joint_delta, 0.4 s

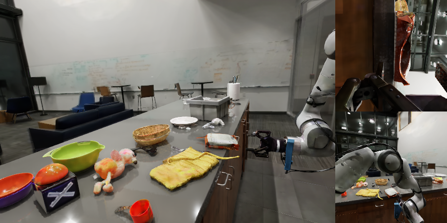R joints -42 47 4 -115 91 92 -73, 575 -110 17, 65 76 2, -2 -2 100, 73. Camera -17 562 377, 90 -37 -21, -39 -92 -6

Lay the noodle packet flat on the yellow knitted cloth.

R536506532510543543502499
